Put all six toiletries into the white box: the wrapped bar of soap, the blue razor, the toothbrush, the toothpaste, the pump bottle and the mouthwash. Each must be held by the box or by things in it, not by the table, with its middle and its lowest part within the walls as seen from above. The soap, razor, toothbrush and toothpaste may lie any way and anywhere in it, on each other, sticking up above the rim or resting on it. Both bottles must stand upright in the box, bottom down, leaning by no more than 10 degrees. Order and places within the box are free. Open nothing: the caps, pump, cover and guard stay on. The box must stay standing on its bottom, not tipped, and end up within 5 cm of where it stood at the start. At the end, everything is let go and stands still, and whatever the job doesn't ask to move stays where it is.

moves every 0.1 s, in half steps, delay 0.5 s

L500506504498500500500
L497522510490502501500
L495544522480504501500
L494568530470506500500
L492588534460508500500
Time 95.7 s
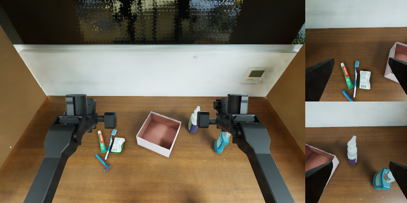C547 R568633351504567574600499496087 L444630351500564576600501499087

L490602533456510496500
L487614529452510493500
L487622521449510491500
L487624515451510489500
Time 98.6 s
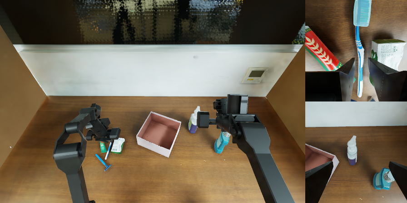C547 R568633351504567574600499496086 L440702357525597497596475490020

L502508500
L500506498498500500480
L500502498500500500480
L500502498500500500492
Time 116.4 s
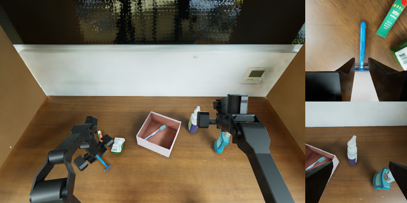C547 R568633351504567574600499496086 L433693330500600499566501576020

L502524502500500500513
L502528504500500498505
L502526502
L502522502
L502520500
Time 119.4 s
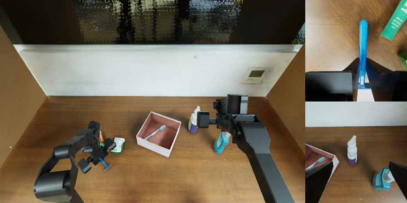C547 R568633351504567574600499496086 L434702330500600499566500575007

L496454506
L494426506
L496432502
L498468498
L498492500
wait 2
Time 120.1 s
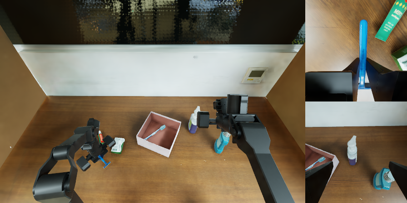C547 R568633351504567574600499496086 L434696332500600500566500575007

hold
L504498506500504500494
L515490521502516502494
L532480546504534504494
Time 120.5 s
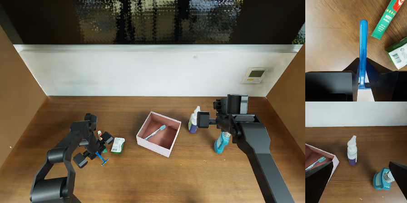C547 R568633351504567574600499496086 L433690332500600500566500575007

L552470567506550506494
L572464580508560508494
L593460585511570509494
L613458584511576509494
L630456577511580511494
L641456563513580511494
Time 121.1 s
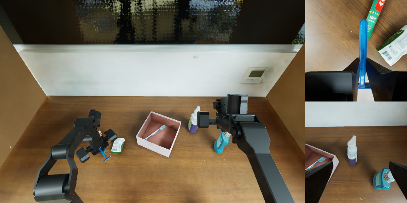C547 R568633351504567574600499496086 L438687338499600502577500564007

L647460548513578509494
L642466533511572509494
L629470517511564509494
L610478504508554508494
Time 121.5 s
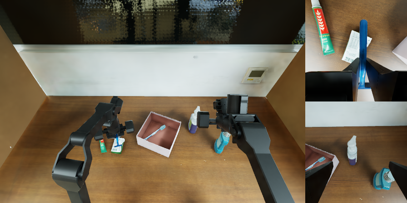C547 R568633351504567574600499496086 L458680355496599510598502519007

L584482500508542506494
L550490499504524504494
L520496499502508502494
hold
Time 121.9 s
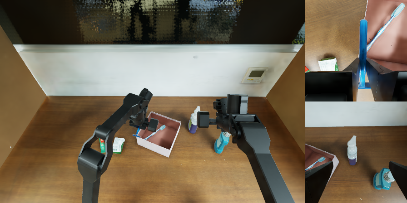C547 R568633351504567574600499496086 L487673363498598519594508467007

hold
hold
hold
hold
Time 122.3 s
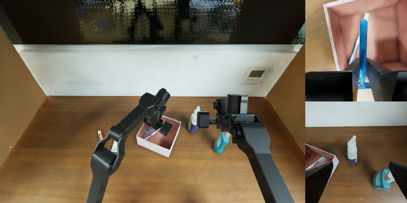C547 R568633351504567574600499496086 L502670363500597523583513445007

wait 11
L502538506496500502494
L503620516488500507494
L499686514484500509494
L494666502484500509494
L496580498492500504494
L500512502
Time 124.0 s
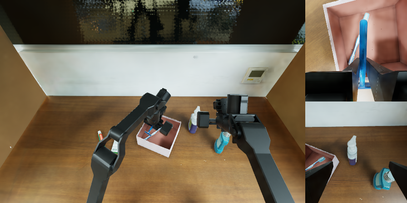C547 R568633351504567574600499496086 L502671364500597523583513445007

hold
hold
hold
hold
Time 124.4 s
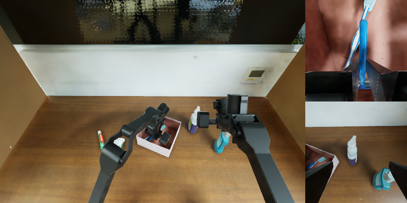C547 R568633351504567574600499496086 L501700365495599515582513445007

L500498500500500500514
L500496500500500500514
L500496502502500498513
hold
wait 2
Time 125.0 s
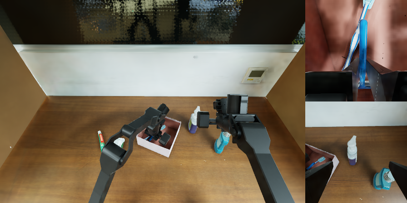C547 R568633351504567574600499496086 L501701364495599514582513445007

hold
hold
hold
hold
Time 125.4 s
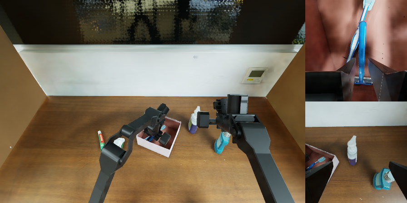C547 R568633351504567574600499496086 L501700365495599515582513445019

L480462499
L431382490
L390318472500500502500
L402342463
L453426478
L492488494
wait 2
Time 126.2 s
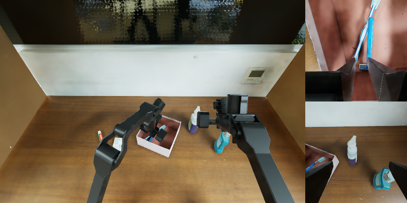C547 R568633351504567574600499496086 L493685364496599515582512445019

hold
hold
L484508501498492500500
L448534499494478496500
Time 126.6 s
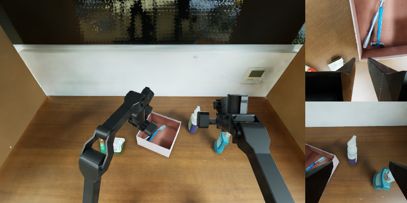C547 R568633351504567574600499496086 L483670360495599515582512444019

L404562493488460493500
L375580481485446491500
L372584465483442491500
L394570458487450491500
L432544468492468492500
L475516485498488496500
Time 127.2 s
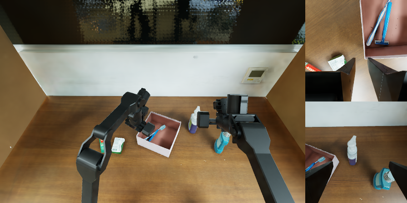C547 R568633351504567574600499496086 L477675360495599511587510452019

hold
hold
hold
hold
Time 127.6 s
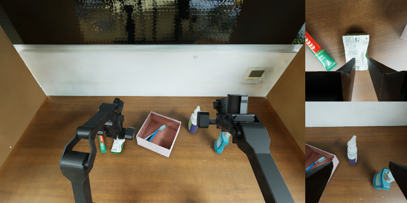C547 R568633351504567574600499496086 L453689353498600500599502487019

hold
L498506502500500500540
L500512502500500500540
L500520502500498500540
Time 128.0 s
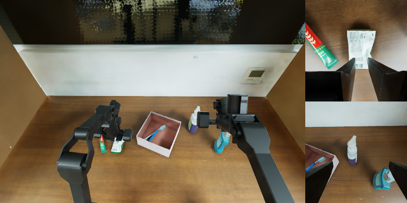C547 R568633351504567574600499496086 L452690352500600500599500489019

L500526500500498500525
L500526500500500500512
L498524500
L500520500
L500518500
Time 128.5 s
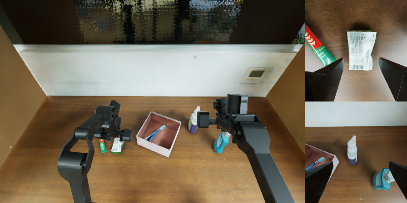C547 R568633351504567574600499496086 L452692352500600500599500489062

L500518500
L500516500
L500516500
L500514500
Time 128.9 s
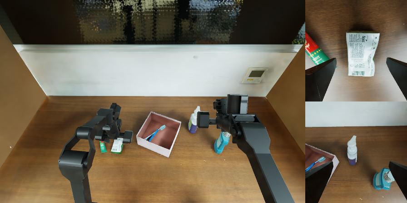C547 R568633351504567574600499496086 L452696353500600500599500490080

L500512500
L500510500
L500510498
L500510500
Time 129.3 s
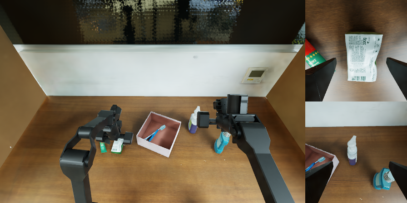C547 R568633351504567574600499496086 L452700353500600500599500490080

L500506500
L500504500500500500460
L500502498500500500460
L500502498498500500460
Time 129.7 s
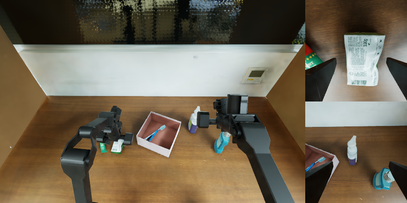C547 R568633351504567574600499496086 L452702353500600500599500490080

L500502500498500500460
L500500500500500500460
L500500500500500500460
L500500500500500500460
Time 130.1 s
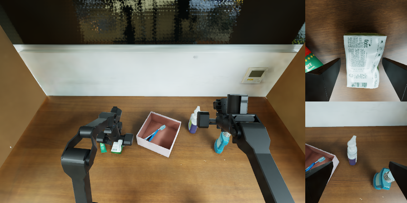C547 R568633351504567574600499496086 L452703353500600500599500490057

L502490500
L498476498
L500482500
L500490502
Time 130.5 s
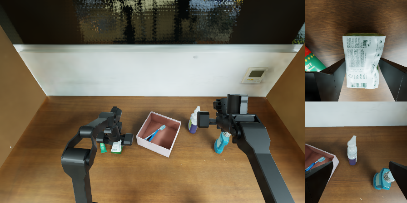C547 R568633351504567574600499496086 L452703353500600500599500490046

hold
hold
hold
L506488508502500500490
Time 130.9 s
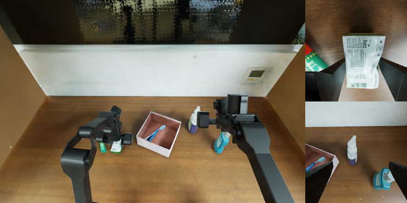C547 R568633351504567574600499496086 L452701352500600499599500490046

L527460525508500500490
L554422541516498497490
L579388548524500495490
L596362543528500491490
L602350529527500489490
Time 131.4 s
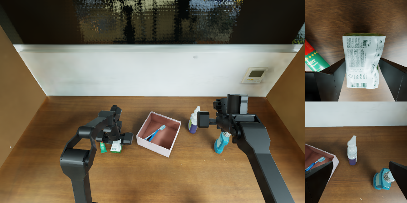C547 R568633351504567574600499496086 L452700353500600500599500489046

L599352511525500487490
L588366495521502487490
L567394486515502487490
L539432486510500491490
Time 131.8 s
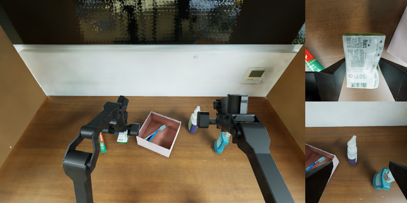C547 R568633351504567574600499496086 L464683361502599511599499489046

L516472493506500496490
L502494500
hold
hold
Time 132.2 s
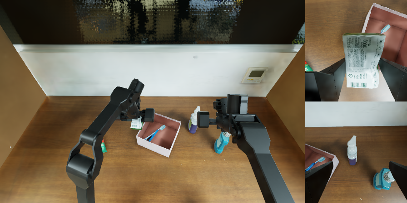C547 R568633351504567574600499496086 L483656363511596527599493488046

hold
hold
L510524505496504504490
L529590523491516517490
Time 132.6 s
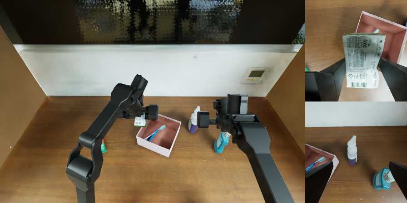C547 R568633351504567574600499496086 L486650362513594531599490488046

L550664529483530529490
L557710523480538535490
L548700505480536531490
L528638495487524523490
L508558496495510510490
L500510500
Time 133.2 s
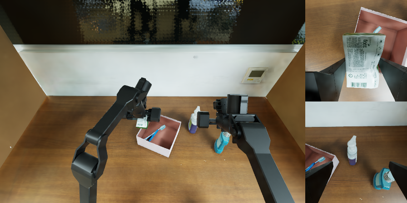C547 R568633351504567574600499496086 L490661365509596526598496481046

hold
hold
hold
hold
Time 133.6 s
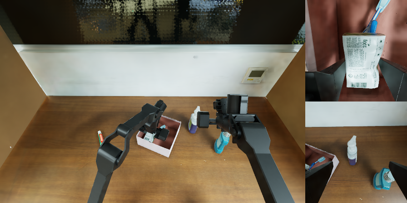C547 R568633351504567574600499496086 L498695364495599514591510459046

L502498500500500500517
L500496500500500500517
L500496500502500500516
hold
hold
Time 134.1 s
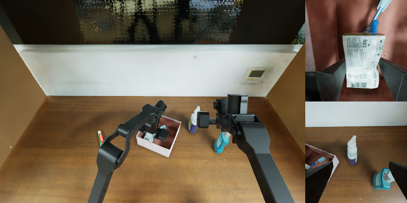C547 R568633351504567574600499496086 L498695365495599514591511459046

hold
hold
hold
L494468502502492498500
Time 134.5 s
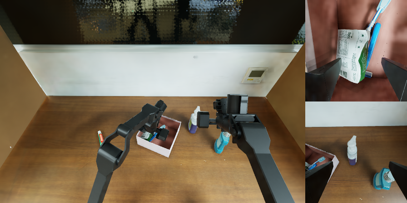C547 R568633351504567574600499496086 L498695365495599515591511459062

L478398501508476496500
L464340496514464493500
L465360488512470495500
L482434491506486500500
L498490498
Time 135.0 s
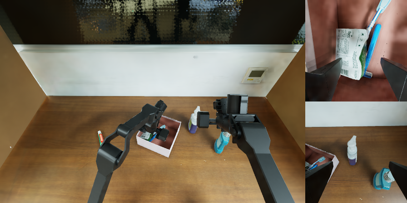C547 R568633351504567574600499496086 L498694365495599515591511460061

hold
hold
hold
hold
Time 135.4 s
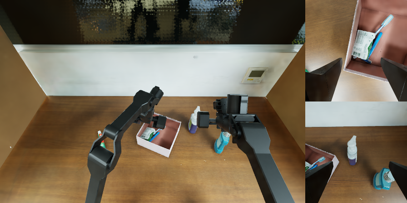C547 R568633351504567574600499496086 L492669364494598521597510479061

L492504502500498498500
L476508509502492498500
L457514518504486496500
L433524524506482496500
L413530525508476496500
L397536519510472495500
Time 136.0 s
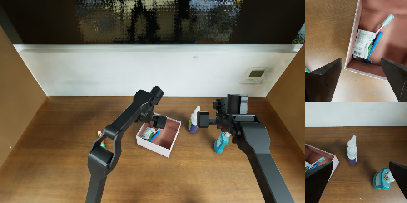C547 R568633351504567574600499496086 L492669364494598521597511480061

L384542512510470495500
L378546500512470495500
L375546491512468495500
L379544478514466495500
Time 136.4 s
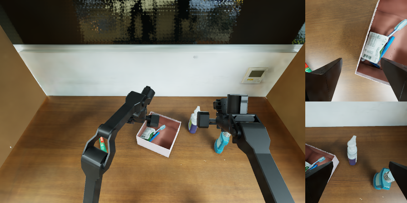C547 R568633351504567574600499496086 L482673368494597523599509489061

L386546468512468495500
L398544459512472497500
L414536458510476497500
L432530460508478500500
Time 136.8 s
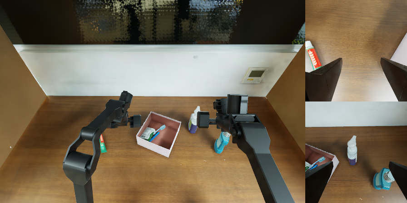C547 R568633351504567574600499496086 L458681369491595529599506511061

L450520469506484500500
L473512481504492500500
L488504493
hold
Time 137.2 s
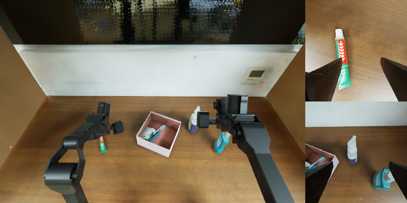C547 R568633351504567574600499496086 L436690362486593534595502533061

hold
hold
hold
hold
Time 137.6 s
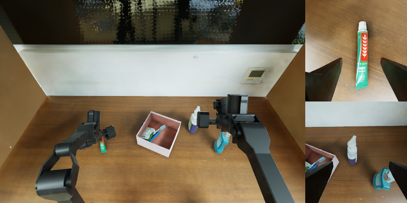C547 R568633351504567574600499496086 L427693357483592536591500542061

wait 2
L500510506502500500486
L499518510502502500486
L499526512500504500495
L501524510498504500506
L501520510
L497516510
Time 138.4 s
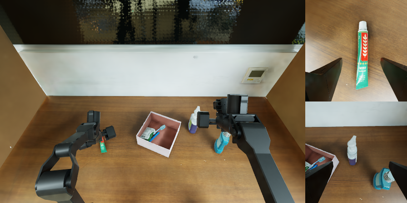C547 R568633351504567574600499496086 L427694357483592536591500541056

L496516508
L498514508
L498516506
L498514506
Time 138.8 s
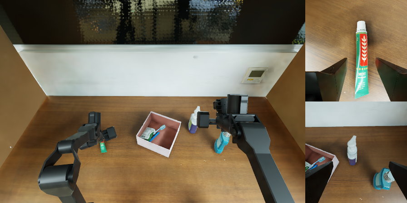C547 R568633351504567574600499496086 L427698359484592537592500540044

L498510504
L496508504
L498508504
L498510506
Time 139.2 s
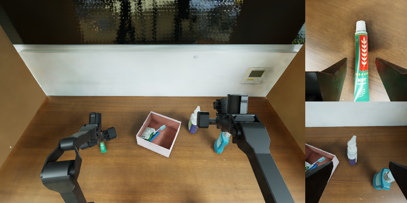C547 R568633351504567574600499496086 L427701361484592537592500539044

L500510504
L498506502
L500502500500500498460
L500502500500500498460
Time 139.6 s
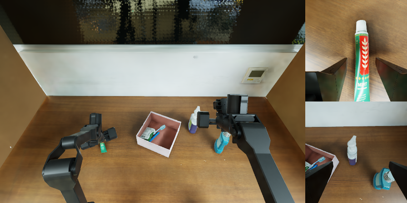C547 R568633351504567574600499496086 L426703361484592537592500539044

L498500502500500500470
L500500502500500500485
L500500500500500500486
L500500500500502500486
